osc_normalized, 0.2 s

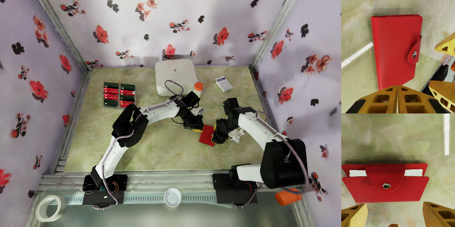R 220 -233 61, 6 28 -96, -94 33 3, 55. L 248 -165 54, -29 -64 -72, -24 -68 70, 0. Camera -113 -2 851, 50 -1 -86, -1 -100 0

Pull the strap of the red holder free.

[0.010, 0.000, -0.075, -0.018, 0.015, -0.006, -0.18, -0.029, -0.096, -0.068, 0.001, 0.002, -0.007, 1.00]
